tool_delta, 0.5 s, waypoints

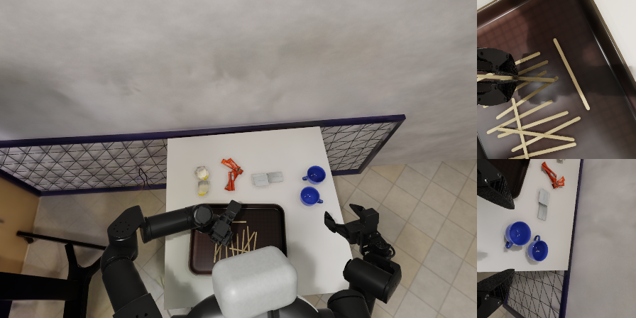R 358 1071 319, -22 59 78, 96 -1 28, 92. L -81 1285 234, -1 100 1, 88 1 -48, 5. Camera 1316, -1 90 44, 100 1 0

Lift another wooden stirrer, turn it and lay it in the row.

L482490505498499458495
